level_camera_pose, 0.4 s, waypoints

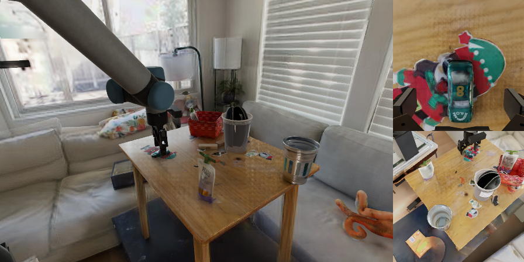R -147 373 725, 0 100 0, 40 0 -92, 85. Camera 398, -1 38 92, 100 2 0
R463593431500600500540500408085

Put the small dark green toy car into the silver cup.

R463593431500600500539500408034
